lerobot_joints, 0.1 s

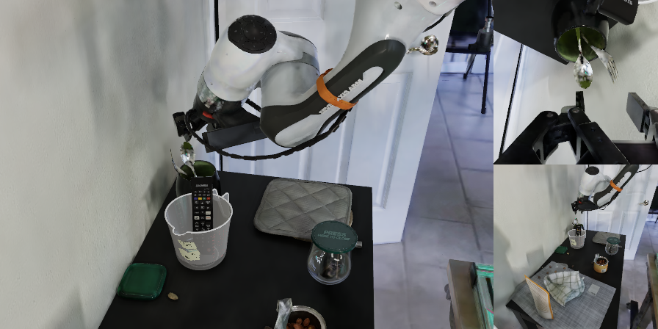R joints -12 18 -11 -116 -44 163 69, 666 -270 244, 41 -44 -80, 76 65 4, 49. Camera 378 588 785, 18 -80 -57, -98 -21 0
{"j1.pos": -11.6, "j2.pos": 17.5, "j3.pos": -10.8, "j4.pos": -115.6, "j5.pos": -44.4, "j6.pos": 162.9, "j7.pos": 68.6, "grip.pos": 55}

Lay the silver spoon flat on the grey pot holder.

{"j1.pos": -25.5, "j2.pos": 16.9, "j3.pos": 1.9, "j4.pos": -115.4, "j5.pos": -23.6, "j6.pos": 164.5, "j7.pos": 36.3, "grip.pos": 55}
